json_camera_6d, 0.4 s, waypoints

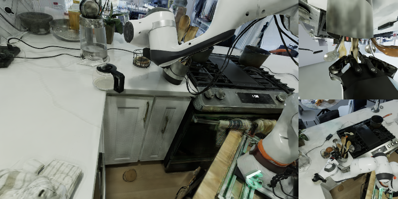R 145 -292 759, 64 -17 75, -69 -56 46, 21. Camera 439, 17 -77 -62
{"arm": {"position": [0.145, -0.292, 0.759], "rotation": [-0.340, 0.810, 0.478, -0.687, -0.561, 0.461], "gripper": 0.021}}

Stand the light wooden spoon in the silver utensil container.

{"arm": {"position": [0.147, -0.293, 0.758], "rotation": [-0.346, 0.804, 0.485, -0.685, -0.569, 0.455], "gripper": 0.000}}
